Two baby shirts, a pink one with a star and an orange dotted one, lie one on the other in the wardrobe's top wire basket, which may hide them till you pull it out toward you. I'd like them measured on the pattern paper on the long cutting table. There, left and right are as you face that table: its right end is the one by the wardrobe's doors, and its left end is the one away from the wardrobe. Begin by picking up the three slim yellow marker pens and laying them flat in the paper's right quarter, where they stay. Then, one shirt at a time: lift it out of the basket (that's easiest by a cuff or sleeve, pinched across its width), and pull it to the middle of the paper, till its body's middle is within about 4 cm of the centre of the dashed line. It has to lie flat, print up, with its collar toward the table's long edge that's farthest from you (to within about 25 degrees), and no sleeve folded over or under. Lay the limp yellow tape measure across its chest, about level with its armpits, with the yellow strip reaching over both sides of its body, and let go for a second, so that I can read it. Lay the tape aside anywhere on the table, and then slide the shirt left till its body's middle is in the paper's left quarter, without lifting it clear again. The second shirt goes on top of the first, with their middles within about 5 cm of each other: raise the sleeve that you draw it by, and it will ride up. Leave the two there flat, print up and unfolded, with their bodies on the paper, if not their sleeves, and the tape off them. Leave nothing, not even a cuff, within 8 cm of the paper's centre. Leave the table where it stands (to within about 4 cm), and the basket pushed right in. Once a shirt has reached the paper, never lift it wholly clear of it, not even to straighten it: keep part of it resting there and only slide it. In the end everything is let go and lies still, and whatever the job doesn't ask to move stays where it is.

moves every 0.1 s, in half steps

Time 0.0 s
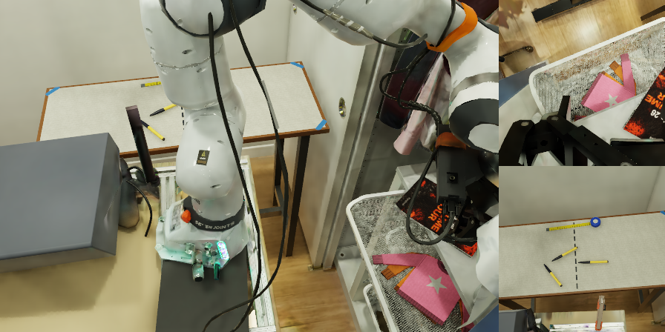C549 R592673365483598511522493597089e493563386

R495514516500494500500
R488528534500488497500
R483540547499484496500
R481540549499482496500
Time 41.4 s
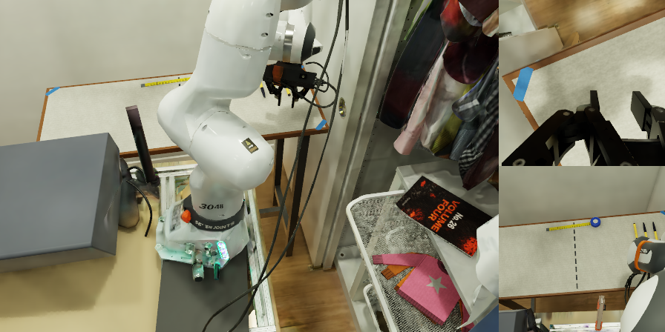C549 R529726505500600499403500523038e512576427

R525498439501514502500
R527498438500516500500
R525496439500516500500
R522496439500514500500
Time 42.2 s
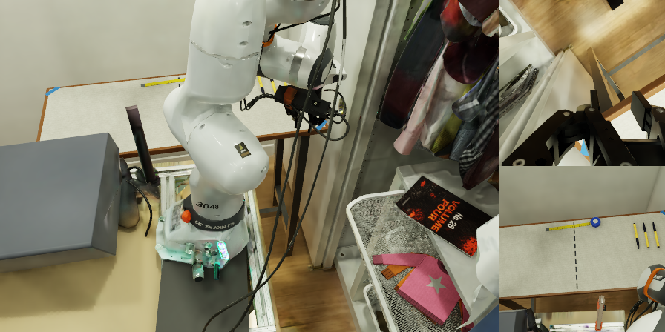C549 R540726478500600499411500546038e509570415

R525498439500514500500
R527500438502514499500
R527500438502514499500
R522500439501516502500
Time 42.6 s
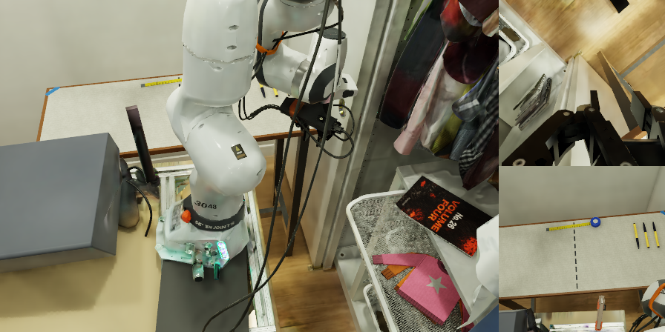C549 R546726465500600500417500556038e507568410

R525500439501516502500
R526500441500514500500
R524502438500514500500
R527500438500514500500
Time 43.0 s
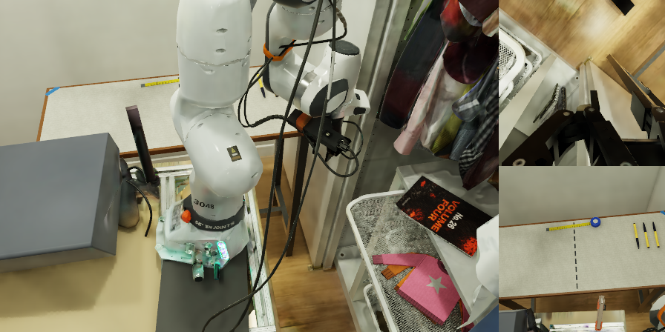C549 R551726452500600500425500566038e506567406

R527500438500514500500
R525502439500514500500
R525504439500514500500
R527504438500514500505
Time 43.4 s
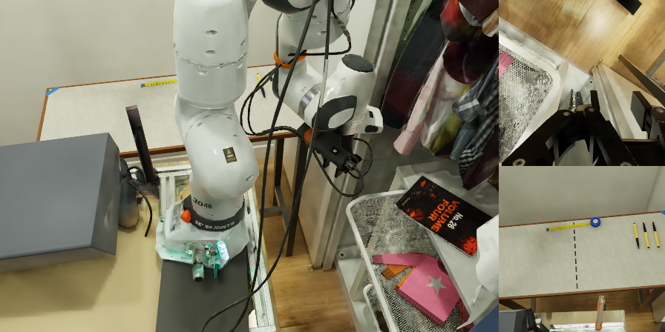C549 R557727439500600499433500574038e506566403

R525504439500514500505
R525502439500516500500
R525502439500516500500
R527504438500514500500
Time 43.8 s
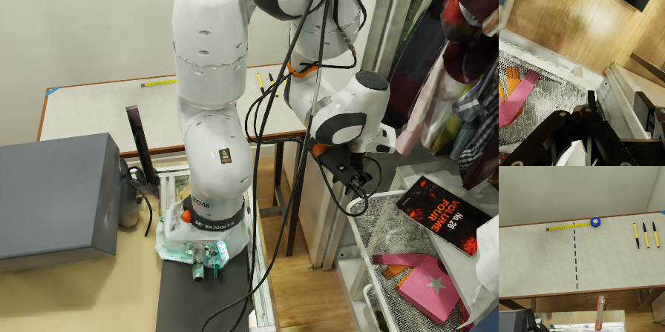C549 R562727425500600499443500582043e507566400

R525504437500514500500
R527506438500514500500
R528506440501514502500
R528508440501514502500
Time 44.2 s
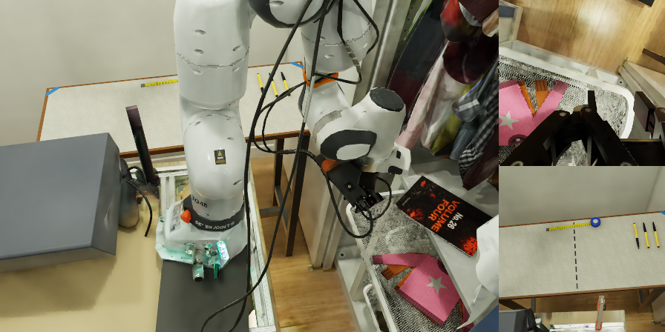C549 R567728412500600500453500588043e510567396

R528506440500514500500
R525506439500514500500
R527506438500514500500
R528506437501516502505
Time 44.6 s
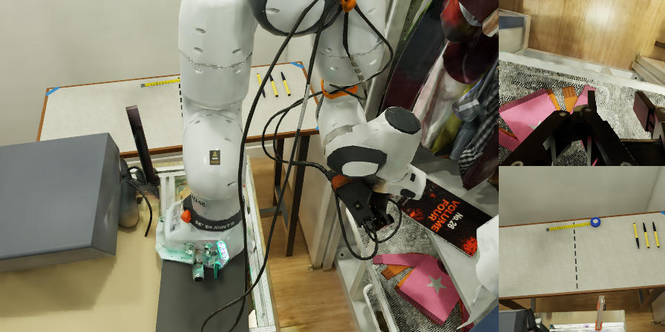C549 R573729399500600500464500593043e513567393

R529508439501514502505
R529506441500514500500
R527506443500514500500
R517504465500508500500
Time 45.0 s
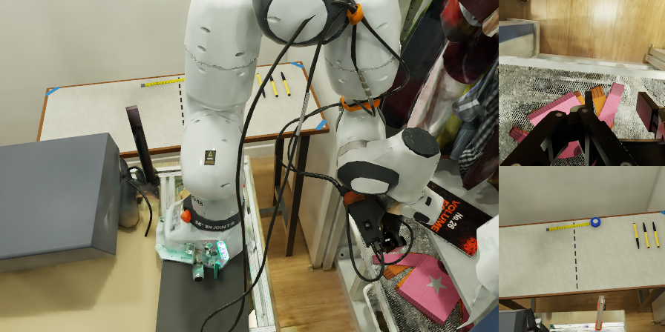C549 R578729386500600500474500597048e516569390

R513506471501506502500
R514506472501508502500
R517504463501508502500
R513504473500506500500
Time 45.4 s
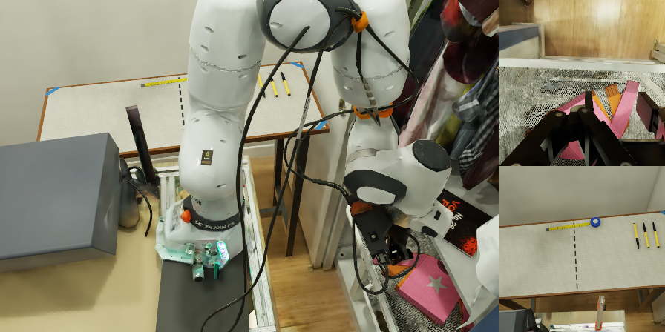C549 R581730380500600500480500598048e519570388

R508504484
R508504487500504500500
R508504484
R509502486501502502500
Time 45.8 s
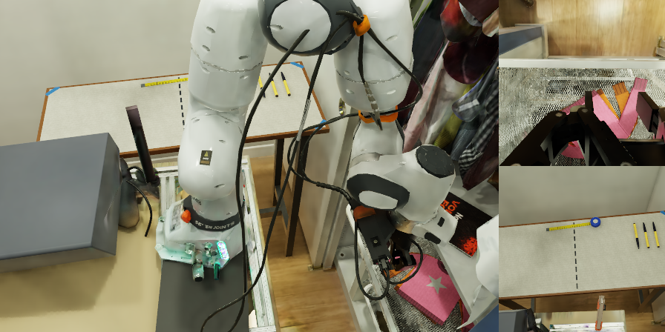C549 R582730377500600500483500598048e519570388

R506504488501502502500
R508504487501504502500
R506504488
R505502494
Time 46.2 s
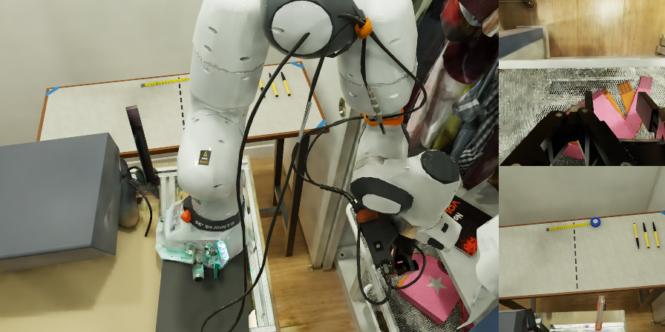C549 R583730374500600500485500599048e520571387

hold
hold
hold
hold
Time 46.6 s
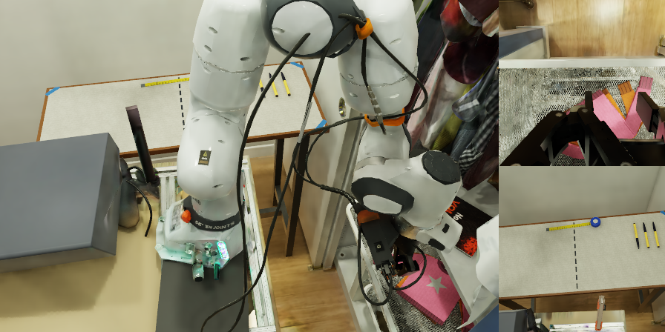C549 R583730374500600500485500599048e521571387

hold
hold
hold
R504518502
R508534501
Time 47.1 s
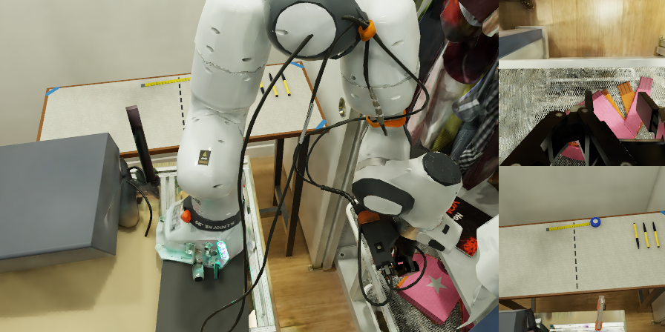C549 R583732374499600501485499599048e523572386

R514556502
R516562501
R516564501
R513564501
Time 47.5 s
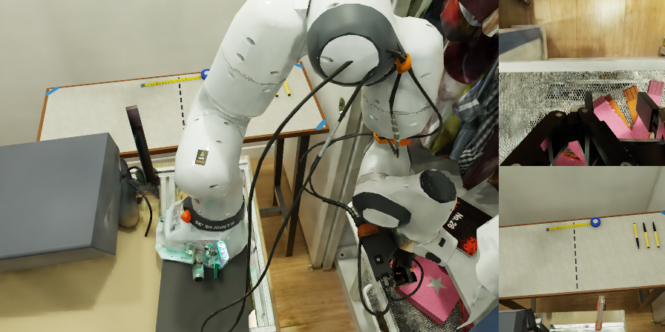C549 R586745375499600501485499599048e536581385

R507562500
R504560499
R496542498
R488526497
